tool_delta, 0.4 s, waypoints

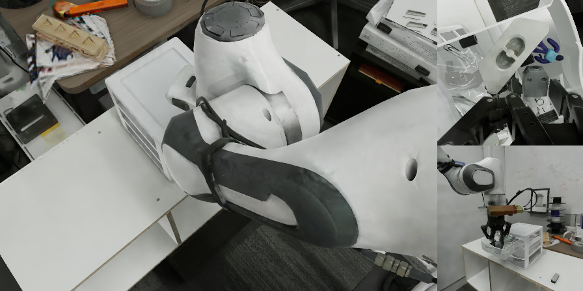R 14 641 303, 0 100 0, 31 0 -95, 39. Camera 786, 0 89 46, 100 0 0

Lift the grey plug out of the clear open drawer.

R499503512500500499500
